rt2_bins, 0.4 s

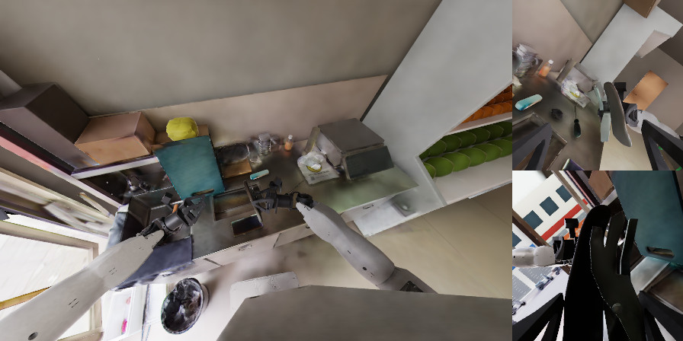R 444 14 215, 21 98 5, 76 -13 -64, 71. L 453 226 249, 45 -87 18, -75 -26 61, 89. Base. Head -8 52. Camera 167 52 778, 60 -9 -79, -15 -99 0

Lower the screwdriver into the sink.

0 126 185 140 166 131 141 167 122 103 132 107 129 119 0 128 128 128 128 128
